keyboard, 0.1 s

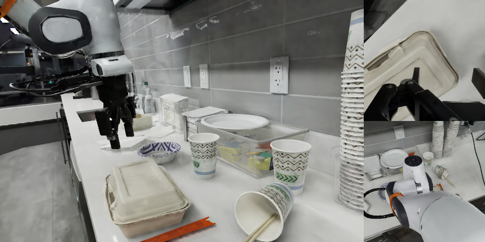R -161 171 587, 5 99 9, 25 -10 96, 73. Camera 307, -1 21 98, 100 7 0

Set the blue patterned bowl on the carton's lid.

> a2 f1 w12 k2 q2 l1 x8
